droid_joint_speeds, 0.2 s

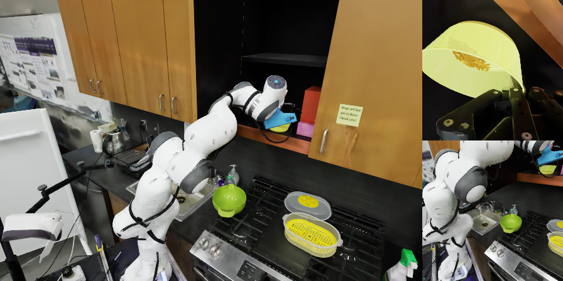R joints 89 -30 -77 -92 -3 123 -60, 667 21 731, 51 49 -71, -83 51 -24, 6. Camera -210 -722 1145, 52 74 -42, 82 -58 0

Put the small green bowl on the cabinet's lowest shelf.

[0.00, 0.01, 0.00, 0.00, 0.02, 0.00, 0.00, 1.00]
